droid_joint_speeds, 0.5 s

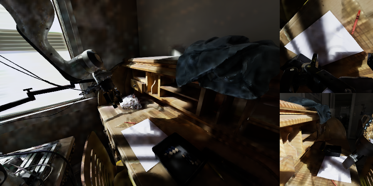R joints -6 8 44 -136 -51 134 105, 443 241 175, 32 -34 -88, 49 86 -15, 82. Camera 401 -293 469, 29 87 -39, 94 -34 -6

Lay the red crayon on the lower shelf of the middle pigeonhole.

[0.17, 0.30, -0.14, 0.08, -0.54, -0.01, 0.57, 0.00]
